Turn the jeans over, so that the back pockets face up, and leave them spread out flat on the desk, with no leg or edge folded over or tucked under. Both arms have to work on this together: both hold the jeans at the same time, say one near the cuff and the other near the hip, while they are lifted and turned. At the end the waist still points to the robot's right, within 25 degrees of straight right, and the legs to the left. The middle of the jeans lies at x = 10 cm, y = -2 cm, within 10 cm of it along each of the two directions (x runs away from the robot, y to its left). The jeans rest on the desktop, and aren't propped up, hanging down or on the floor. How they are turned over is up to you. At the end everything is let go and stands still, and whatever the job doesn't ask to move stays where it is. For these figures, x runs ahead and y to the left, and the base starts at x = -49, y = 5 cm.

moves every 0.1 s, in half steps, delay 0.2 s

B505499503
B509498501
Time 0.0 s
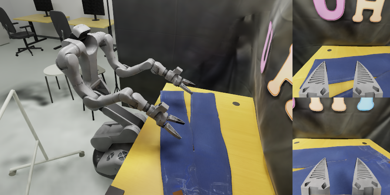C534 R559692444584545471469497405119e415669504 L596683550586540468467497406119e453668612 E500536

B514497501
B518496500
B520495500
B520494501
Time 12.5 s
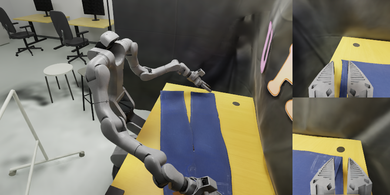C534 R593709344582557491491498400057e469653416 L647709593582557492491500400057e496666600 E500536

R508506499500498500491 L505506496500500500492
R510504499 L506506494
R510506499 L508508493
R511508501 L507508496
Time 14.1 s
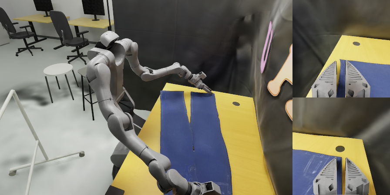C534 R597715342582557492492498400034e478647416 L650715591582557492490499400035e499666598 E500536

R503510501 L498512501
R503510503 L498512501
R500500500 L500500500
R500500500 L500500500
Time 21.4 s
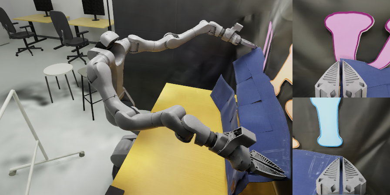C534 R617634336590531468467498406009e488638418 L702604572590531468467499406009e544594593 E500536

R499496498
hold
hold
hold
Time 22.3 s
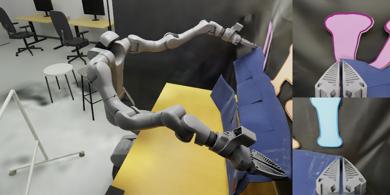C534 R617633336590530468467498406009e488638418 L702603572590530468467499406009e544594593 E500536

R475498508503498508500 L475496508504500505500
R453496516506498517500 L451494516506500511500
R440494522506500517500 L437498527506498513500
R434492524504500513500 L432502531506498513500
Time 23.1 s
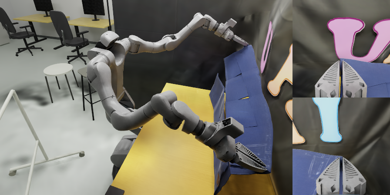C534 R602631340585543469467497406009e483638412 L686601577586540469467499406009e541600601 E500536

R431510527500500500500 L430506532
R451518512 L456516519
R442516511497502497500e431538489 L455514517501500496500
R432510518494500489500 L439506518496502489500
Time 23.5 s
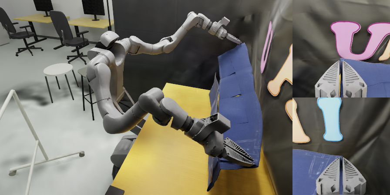C534 R593630345586542470468498405009e474642409 L676599581587539470468499405009e536608607 E500536

R431520527494500487500 L428516526496500489500
R459528524498498494500 L455524517
R462526525497498492500 L457522516500498494500
R448510528495498485500e412556527 L442510523496498489500
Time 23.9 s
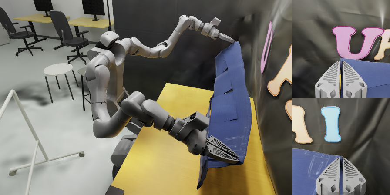C534 R581629347588534468467498406009e461652409 L664598585589531468466499406009e529621612 E500536

R437518533494498483500e390562536 L434516528497498486500
R458528520497500492500 L458524514500500494500
R458530520497500492500 L458526512499500492500
R447518524495498485500 L442516517496500487500
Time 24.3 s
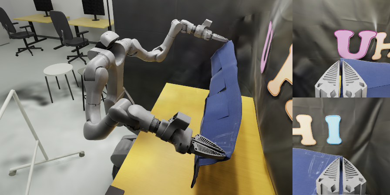C534 R571629351592523467467497406009e446661415 L654598589592522468467499406009e520633615 E500536

R437526525494498483500 L433524520495500485500
R459530518497500491500 L458524508497500492500
R459532518497500491500 L459528509497500492500
R449524523497500484500 L445524518493500485500
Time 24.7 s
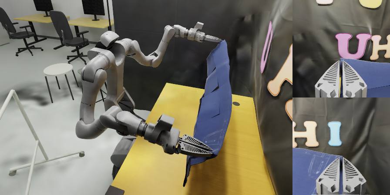C534 R561630355594511467467497406009e431669425 L643600593594512467467500406009e509646615 E500536

R438532523496500482500 L435532519492500484500
R458528514498500488500 L458530508497502492500
R458528514499500490500 L458530508497502492500e437538489
R449528519496500487500 L444526516494502487500
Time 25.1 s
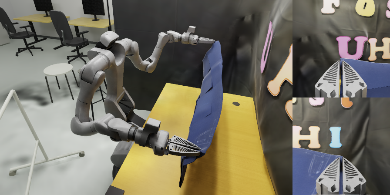C534 R553632358594500467467497406009e420674437 L633602597595502468468499405009e499657612 E500536

R437536521495500485500 L436538523493500485500
R458530514499500492500 L460530511496500493500
R461534515499500492500 L461532511496500493500
R452534520496498489500 L448532515496500489500
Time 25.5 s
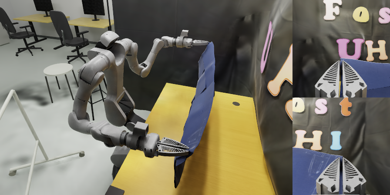C534 R543635361594489467466496406009e412675450 L623606601594492467467500406009e485666607 E500536

R444542521497498486500 L439542518494500487500
R463532514499500492500 L459530509496502493500
R465534516500500494500 L461532511496502493500
R454538521499498492500 L449538517494500489500
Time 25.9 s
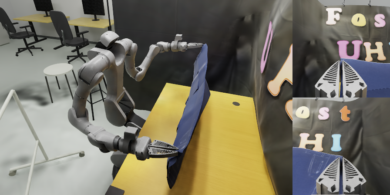C534 R533640364592480467466497406009e407674462 L613612604593484467467500406009e472672599 E500536

R446546520499500492500 L442548521494500489500
R465532514 L464534512496500495500
R465534514501500496500 L465536514496500495500
R456542519499498492500 L453542516496500493500
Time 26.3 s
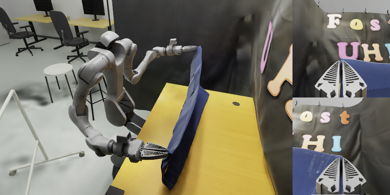C534 R525646367591474468466497406009e406673469 L604618607592476467466500406009e462675591 E500536

R447550520499500492500 L446552522495500491500
R466532511 L466534513496500495500
R468532511 L468538513497500497500e455492498
R459542516 L456544514496500495500e445488499
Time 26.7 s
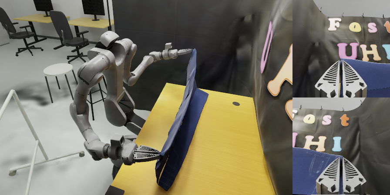C534 R517653370590470469466496406009e406673474 L596625610590471468466501406009e456676586 E500536

R451552516503500497500 L450560521496498495500
R465534509e482492502 L466540511
R469536508e478492497 L468540513497500497500e462486513
R463548514 L460548513e454482521
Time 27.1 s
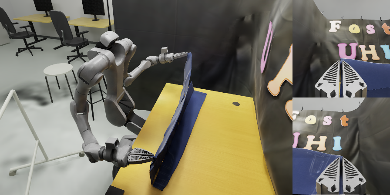C534 R509661373589469468466497406009e405672477 L587634613589467469467500406009e447674584 E500536

R458558518 L456566521497500499500
R472538511 L472540509
R474540511 L472540511e469484521
R468550513503498501500 L464550512e464478531
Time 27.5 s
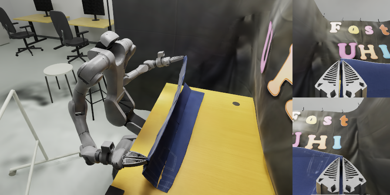C534 R503669375589469468466497406009e403671477 L581643616588464469467500406009e441672586 E500536

R465560514e493500492 L459568518
R475536508e489498493 L473542509
R478538509502500506500 L476540510e484486527
R472552511503500509500 L468554513e483482533
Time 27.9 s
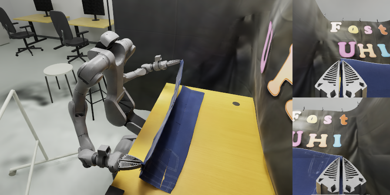C534 R497678377590470468466498406009e403671476 L575652618588464469466500406009e437670588 E500536

R467566515504498511500 L464570518
R478544511504500507500 L476542510
R478544509506500513500 L478538509e495488529
R470560512509500520500 L470550512e497484537
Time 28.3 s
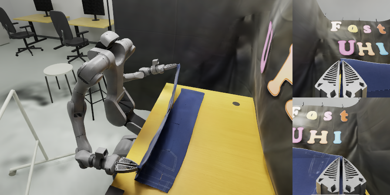C534 R492688378591475468466497406009e401670476 L569663620588464469466500406009e435668592 E500536

R467566515509498522500 L468564517
R470570512513500527500e447468511 L475560513
R474580511517500532500e441462513 L482554510500500506500e502490527
R475582515517500532500 L485540511e501484534
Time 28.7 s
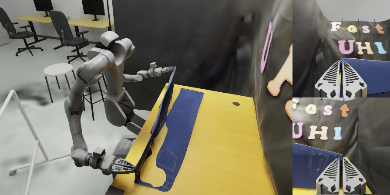C534 R488694380593485467466495406009e396668478 L564672621587463468466500406009e436666597 E500536

R500500500500500500500 L500500500500500500500 B500500500
R500500500500500500500 L500500500500500500500
R504488499 L497506497
L496508499
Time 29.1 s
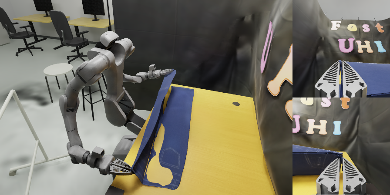C534 R486697379594494466466494406009e390664479 L562677622588464468466500406009e436665601 E500536

R499502504
R499506504
R499506504
R499504504
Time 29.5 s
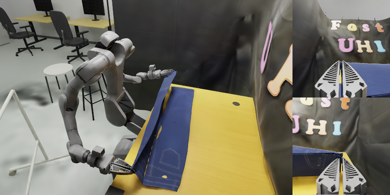C534 R486695379594495465465494406009e389663479 L562678622588465468466500406009e437665601 E500536

R501504504
R501502504
hold
R513492500504498499500 L514490491
R522482495508496497500 L530480484499498503500
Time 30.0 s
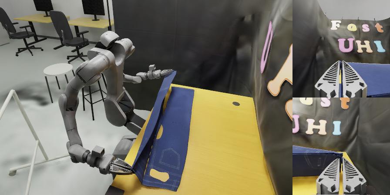C534 R486696379594495465465494406009e389663480 L562677622588464468466500406009e436665601 E500536

R534480487505498496500 L551482475
R543484484 L559488470e516494522
R540486489 L551490477e518492530
R543490490 L548490480
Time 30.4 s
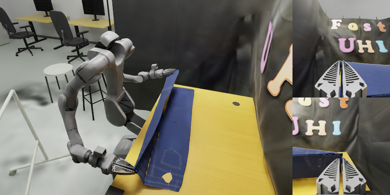C534 R490694377594496466466498406009e388663478 L569675618589465470467498406009e437665601 E500536

R551494487499498496500 L561492475
R542492488 L555492475
R542496488 L555494475
R550498486 L565500472
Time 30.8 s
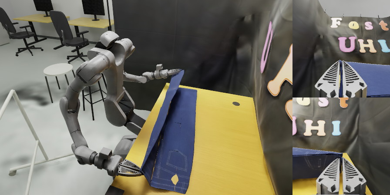C534 R498693375594494466466499406009e392666476 L580673615589465470467499406009e442665604 E500536

R542496488 L555498475
R542496488 L555496475
R548498486 L566498472
R543496490 L557498475
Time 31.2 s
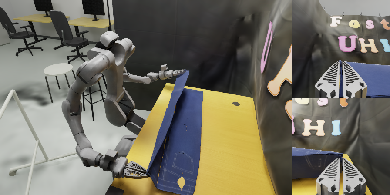C534 R506693372594494466466499406009e395669473 L591673611589465470467499406009e449668604 E500536

R545496489499498496500 L555498475
R550498486 L565500472
R542494488 L557498475
R543494490 L557496475
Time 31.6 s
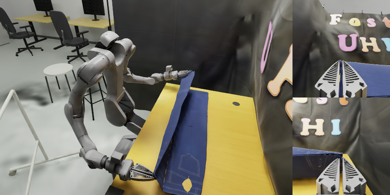C534 R514693369594493466466499406009e400671470 L602673607589465470467499406009e457670603 E500536

R549496488 L566498472
R542496488 L555496475
R539496491 L547496478
R537496492 L546500479
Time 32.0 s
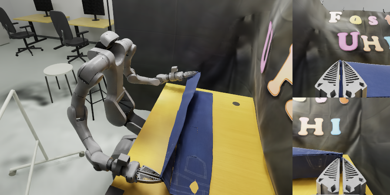C534 R521693367594493466466499406009e404673467 L612673603589465470467499406009e466671602 E500536

R534496493497500499500 L542498480
R528496495 L534496482
R522494495 L528496484
R520494496 L523496486
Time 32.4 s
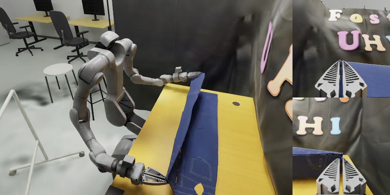C534 R527693365594493466466499406009e409675464 L622673600589465470467498406009e474671601 E500536

R516496499 L519498487
R515496499 L515498489
R514498497 L515498489
R514498497 L515498489
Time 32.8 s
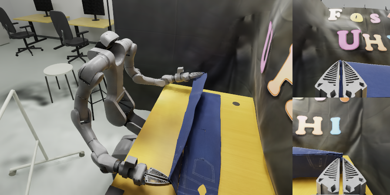C534 R530693364594492466466498406009e411676463 L625673599589465470467498406009e478671600 E500536

R515498499 L515498489
R513498500 L511498490
R509498501 L508498491
R506498500 L504500492
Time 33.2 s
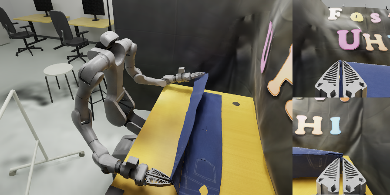C534 R532693363594492466466498406009e412676462 L628673598589465470467498406009e480671600 E500536

R504498501 L502500493
R505498503 L502500493
R503498503 L502500493
R503498501 L502500493
L502500493
L500500494
R489500506 L487500500
R477502508 L474502504
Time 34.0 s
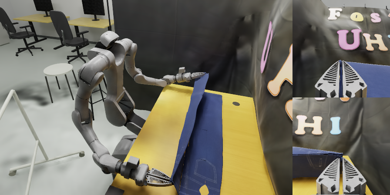C534 R532693363594492466466498406009e412676462 L629673597589465470467499406009e481671600 E500536

R458506514 L458510512
R446510516 L444514516
R444516516 L441518518
R446520514 L441522518501502502500
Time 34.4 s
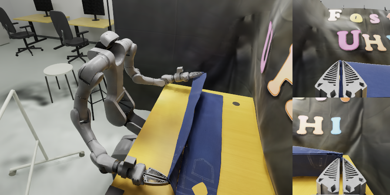C534 R529694365594493467467498406009e410675463 L624672599588465469467499406009e477671601 E500536

R447522513501500502500 L444530516501502504500
R450526514502500506500 L446536516502502506500
R454534513505500509500 L456548513504500513500
R458536512506500513500 L465556509506500519500
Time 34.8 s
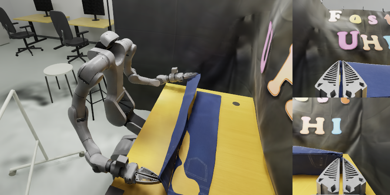C534 R518698368594493467467497406009e405673467 L612677604589467468466499406009e467671602 E500536

R467540509508500516500 L475566506509500527500
R473542507507502521500 L482568504512500530500
R478540505507502521500 L490568501513502534500
R482536504507500521500 L494570500512502536500
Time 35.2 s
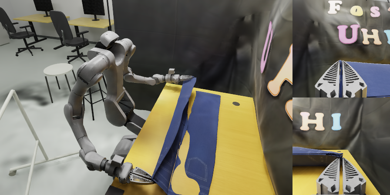C534 R512703370595501467468498405009e399671469 L606686606592478468467499406009e459669605 E500536

R486532503507500521500 L496570499514500535500
R490526501506500519500 L495564497513500532500
R491518499504500513500 L497542497507500521500
R493514498503500509500 L499534498506502517500
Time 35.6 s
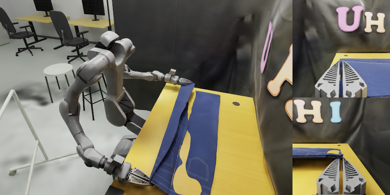C534 R509710371593517468467498405009e392667470 L605701606594506467467499406009e450663611 E500536

R495512497503500509500 L499534498506502517500
R495512497501500510500 L499532498507500515500
R495510497501500508500 L499528498506500511500
R495508497503502508500 L499520498503500509500
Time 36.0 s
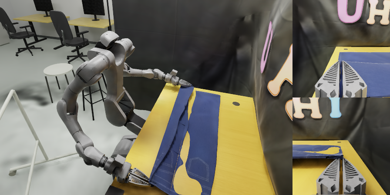C534 R509712372592524469468498405009e389666469 L605708606592519467466499406009e449660615 E500536

R495506497502502506500 L499516498503500508500
R495506497 L499516498502500506500
R496506495501500504500 L500516500502500506500
R496506495502500506500 L502516499504500507500
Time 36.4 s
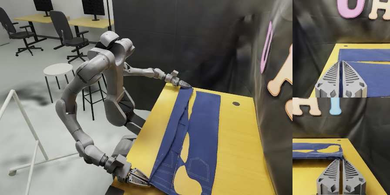C534 R509714372591528469468498405009e388665468 L605711606591525467466499406009e449659616 E500536

R496502495 L502514499504500507500
R496500495 L500508500
R496500495
R496500495
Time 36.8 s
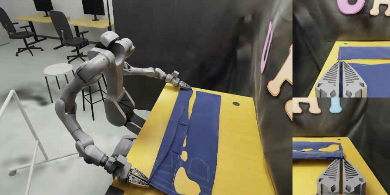C534 R509715372590530469468498405008e388665468 L605714605590530467466499406009e450659617 E500536

R496500495
R496498495
R499500496
hold
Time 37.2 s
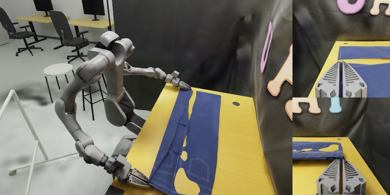C534 R508715372590531469468498405008e388665468 L605714605590530468466499406009e450659617 E500536

hold
hold
hold
hold
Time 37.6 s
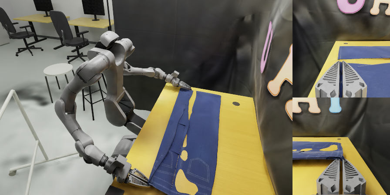C534 R508715372590531469468498405008e387665468 L605714605590530468466499406009e450659617 E500536

L500500500500500500537
L500500500500500500537
L500500500500500500521
hold
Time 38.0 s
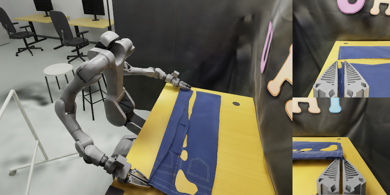C534 R508715371590531469468498405008e387665468 L605714605590530468466499406033e450659617 E500536

hold
hold
hold
L502498499503500508500
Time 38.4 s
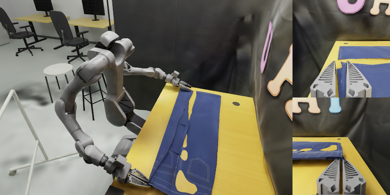C534 R508715371590531469468498405008e387665468 L605714605590530468466499406045e450659617 E500536

L502498499505498515500
L503490501508498525500
L501490497511500532500
L503486497511500534500
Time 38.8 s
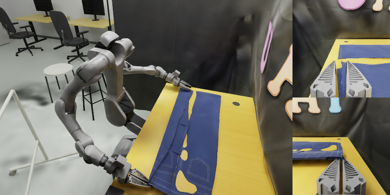C534 R508715371590531469468498405008e387665468 L605714605587538470467499405045e451656620 E500536

L503486497511500534500
L507486496513502532500
L509486495513502532500
L509488495513502532500
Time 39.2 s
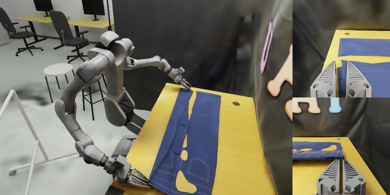C534 R508715371590531469468498405008e387665468 L605713606575561474468499405045e459650627 E500536

L509488497513502532500
L511490501513500532500
L513486502513500532500
L516482503513498532500
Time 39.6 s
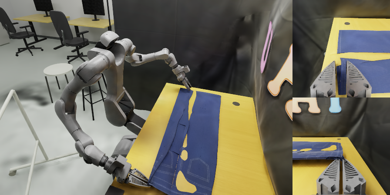C534 R508715371590531469468498405008e387665467 L605714605557579480467499405045e478641631 E500536

L520478515514498531500
L518478523517498532500e626344479
L533458535517496526500
L537456530515496527500e626370441
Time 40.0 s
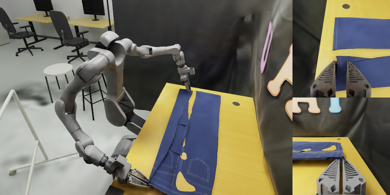C534 R508715371590531469468498405008e388665467 L603717600537592484466497406045e498625632 E500536

L539454523516494528500e639366418
L537452522514494529500e636370407
L535448522514494529500e630376396
L535444524511494522500e603392411
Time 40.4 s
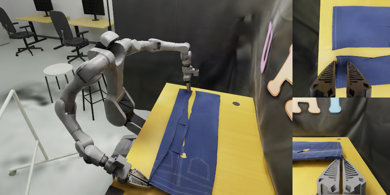C534 R508715371590531469468498405008e387665467 L603718602520598491465499406046e517608625 E500536

L534440527511494513500e576408431
L533438525508494506500e548428453
L537442522506496498500e522452476
L536458494498498492500
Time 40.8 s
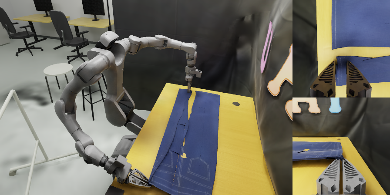C534 R508715371590531469468498405008e388665467 L603718604505600497467499406046e530597615 E500536

L511490490
L503498495
L503498495
L504498494
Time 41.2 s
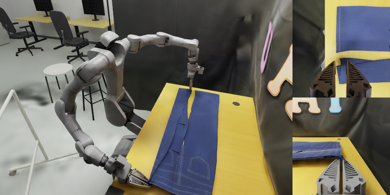C534 R508715371590531469468498405008e388665467 L607712605507600498468501405046e532592612 E500536

L503500495
L503500497
hold
hold
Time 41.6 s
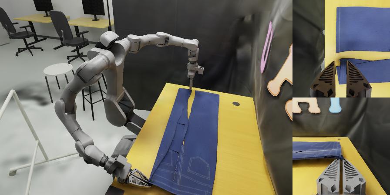C534 R508715371590531469468498405008e388665467 L607711605508600497468500405046e532592612 E500536

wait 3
L499504503501502502495
L496508506503502501495
L495508504502500499494
L494506502500500500494
